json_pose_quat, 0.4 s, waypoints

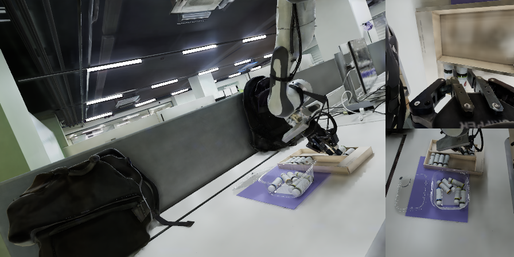R 466 -235 27, -44 -6 -90, 89 -11 -43, 22. Camera 70 572 362, 85 -52 -5, -50 -79 -37
{"arm": {"position": [0.466, -0.235, 0.027], "rotation": [0.129, -0.720, -0.655, 0.188], "gripper": 0.022}}

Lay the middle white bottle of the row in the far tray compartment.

{"arm": {"position": [0.465, -0.234, 0.025], "rotation": [0.167, -0.712, -0.667, 0.144], "gripper": 0.034}}
